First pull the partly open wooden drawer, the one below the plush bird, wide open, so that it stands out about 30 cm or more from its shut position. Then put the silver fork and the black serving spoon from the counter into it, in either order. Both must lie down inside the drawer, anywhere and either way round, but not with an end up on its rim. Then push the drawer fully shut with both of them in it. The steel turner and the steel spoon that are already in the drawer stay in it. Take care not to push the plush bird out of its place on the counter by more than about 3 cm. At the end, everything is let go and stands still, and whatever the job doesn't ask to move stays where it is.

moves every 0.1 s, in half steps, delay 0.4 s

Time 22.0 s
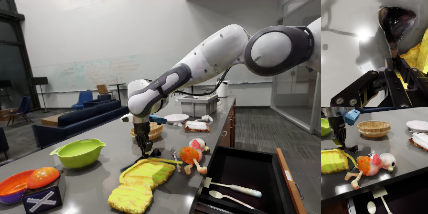C512 R477592418501600500556499417017e572491355

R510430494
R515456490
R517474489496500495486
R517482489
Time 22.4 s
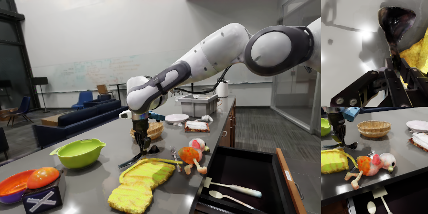C512 R474585419499600501556501417017e572491355

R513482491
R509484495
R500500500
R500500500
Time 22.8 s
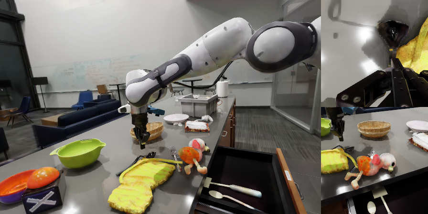C512 R475582419500600500556500417000e573489354

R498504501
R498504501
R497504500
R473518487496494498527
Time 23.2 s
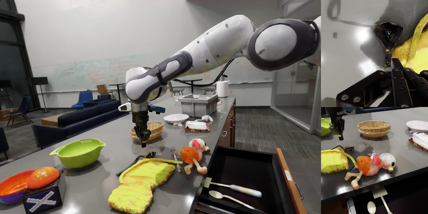C512 R476580419501600500556499417000e574488354

R451532473492490494527
R440536473490490495523
R439556481495490497521
R446574489496492498511
R461580497499496498507
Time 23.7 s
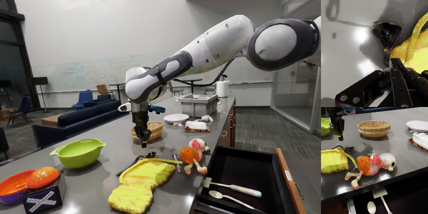C512 R476580417502600498557497418008e573489354

R471578503
R480566504
R482556507
R481538506505498503465
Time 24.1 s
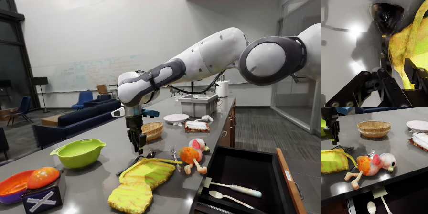C512 R470585413505600494561492421034e569497355

R480526507505498503465
R480520507505498503470
R480516507505500503480
R482518507505500503490
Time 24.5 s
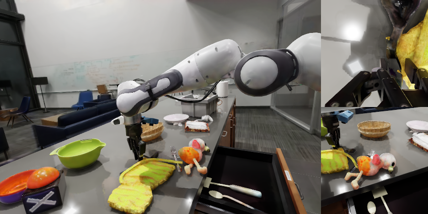C512 R470593412506599492561490422032e567503356

R484520509505500503494
R485518507505500503494
R487516506504500502494
R490516506
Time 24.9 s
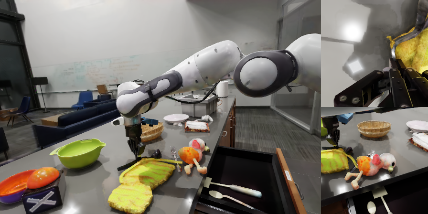C512 R469594412506600492562490422006e566504356

R493516504
R495516504
R498516504
R500498503504502502494
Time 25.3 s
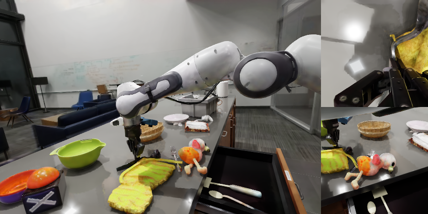C512 R468594412505600494562492422006e566504356

R500480503505502503494
R501444502508502506494
R507408499511502507494
R516414497508502503494
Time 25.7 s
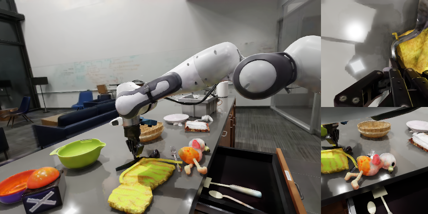C512 R467594413504600494562493422006e566505356

R525432492506502500494
R528460489
R529482491
R526492494
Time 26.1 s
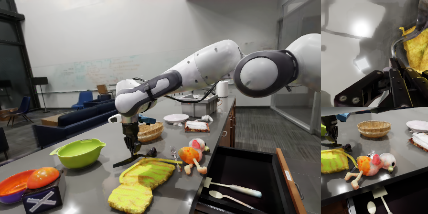C512 R464589414500600498563498422006e566503356

R525492495
R523490493
R521494490
R517502489
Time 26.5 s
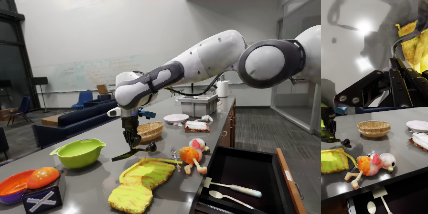C512 R464583414499600499563500423006e568497354

R512510490
R505514493
R499510498
R496506501
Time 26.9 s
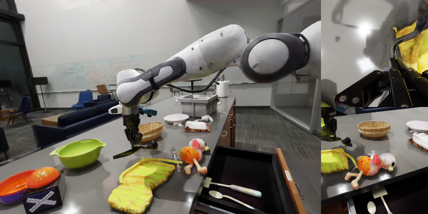C512 R466581414499600500562501422006e569495354

R494500502
R493500504
R494500502
R494500502
